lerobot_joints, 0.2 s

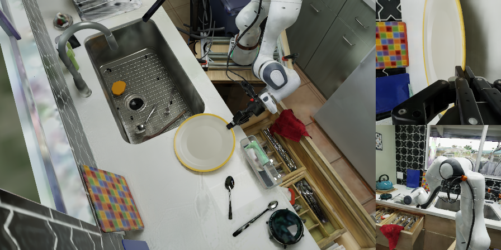R joints 49 7 -50 -135 -92 134 45, 581 -149 303, 45 -77 -45, -22 39 -89, 6. Camera 1115 -334 1382, -45 0 -89, -1 100 0
{"j1.pos": 49.1, "j2.pos": 6.8, "j3.pos": -49.7, "j4.pos": -135.1, "j5.pos": -92.5, "j6.pos": 133.7, "j7.pos": 45.4, "grip.pos": 7}

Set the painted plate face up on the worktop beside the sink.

{"j1.pos": 47.2, "j2.pos": 11.9, "j3.pos": -50.0, "j4.pos": -132.2, "j5.pos": -91.1, "j6.pos": 136.1, "j7.pos": 46.0, "grip.pos": 0}
